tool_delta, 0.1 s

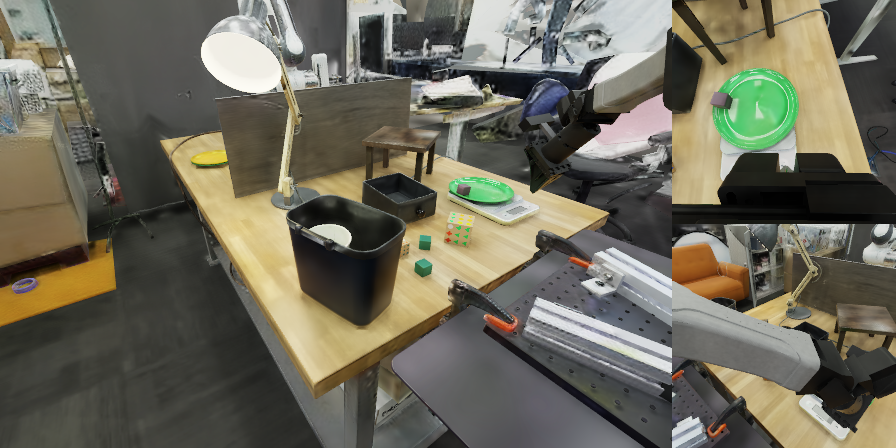R 513 364 793, -25 82 51, 90 -1 44, 0. Camera 433, -1 50 87, 100 2 0

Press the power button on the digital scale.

R485498520502497502500
